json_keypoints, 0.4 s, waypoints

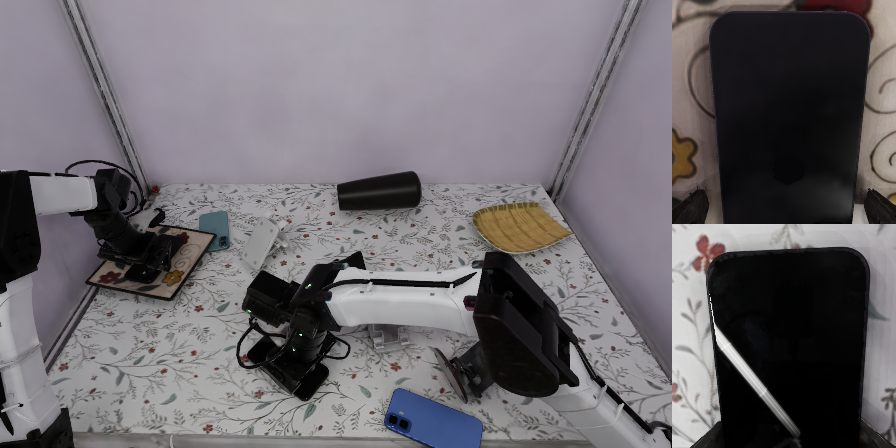R 201 91 15, 13 22 -97, 81 -58 -2, 72. L 444 450 26, 24 -7 -97, -22 -98 1, 94. Camera -172 1 668, 76 3 -65, 3 -100 -1
{"right": {"points": [184.6, 65.4, 131.1, 163.4, 117.9, 15.8, 238.1, 64.6, 14.4]}, "left": {"points": [414.5, 457.9, 141.6, 431.4, 394.3, 26.2, 456.2, 505.6, 24.8]}}

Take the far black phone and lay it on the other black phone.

{"right": {"points": [208.1, 23.8, 192.2, 188.8, 99.5, 97.7, 228.8, 72.3, 81.5]}, "left": {"points": [386.5, 444.6, 204.1, 407.7, 353.1, 110.0, 436.5, 460.3, 81.9]}}
